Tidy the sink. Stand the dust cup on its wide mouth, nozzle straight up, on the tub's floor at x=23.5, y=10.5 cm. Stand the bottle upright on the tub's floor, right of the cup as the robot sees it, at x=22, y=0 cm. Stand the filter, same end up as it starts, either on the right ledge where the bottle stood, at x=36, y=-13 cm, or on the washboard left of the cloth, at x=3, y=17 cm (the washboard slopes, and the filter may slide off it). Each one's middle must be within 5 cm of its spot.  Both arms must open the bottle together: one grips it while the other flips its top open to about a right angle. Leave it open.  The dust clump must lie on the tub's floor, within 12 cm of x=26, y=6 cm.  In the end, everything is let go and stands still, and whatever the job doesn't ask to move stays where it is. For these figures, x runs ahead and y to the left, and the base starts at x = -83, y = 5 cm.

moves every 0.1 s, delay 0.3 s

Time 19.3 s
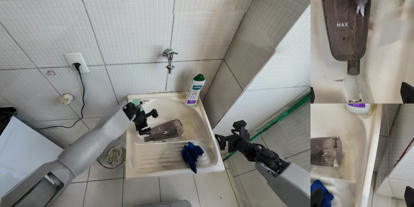C554 R585661322478560577596501527089e648614185 L490692344538592505529493404090e413629250 E495555

L507516504
L506515505
L504517506
L504513505
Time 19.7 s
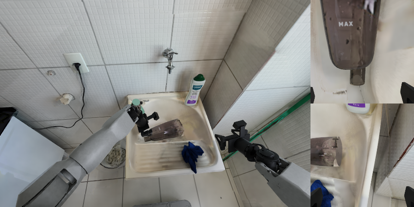C554 R585661322478560577596501527089e648614185 L491704347537593503529491405090e420632251 E495555

L504510505
L504507504
L504506503
L504505503
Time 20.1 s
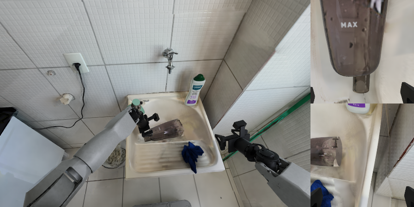C554 R585661322478560577596501527089e648614185 L492710348538593503529492405090e424633252 E495555

L504505503
L504505503
L504504502
L503501501
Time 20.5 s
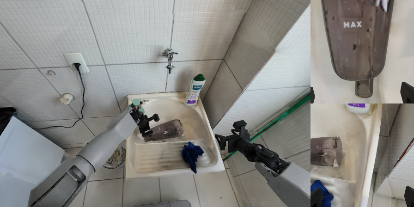C554 R585661322478560577596501527089e648614185 L492713350538593503529492405090e426634253 E495555

L503499501
L502499501
L502499501
L503498501
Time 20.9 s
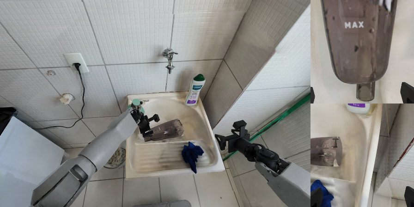C554 R585661322478560577596501527089e648614185 L492715350538593503529492405090e427634254 E495555

L503498501
L502498501
L501498500
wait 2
L500501500
L501503499
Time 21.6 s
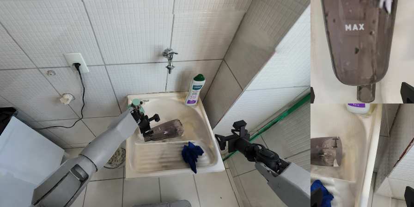C554 R585661322478560577596501527089e648614185 L493715350538592503529492405090e428634254 E495555

L504507499500501500500
L507510499
L508514498499502499500
L509516499
L507518499
L506519499
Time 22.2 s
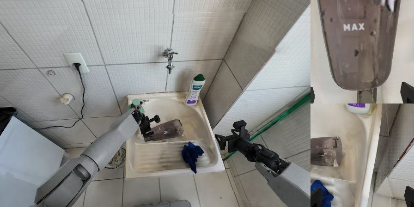C554 R585661322478560577596501527089e648614185 L494718350538593503528492404090e430634255 E495555

L505518498
L504518498
L503514498
L503511498
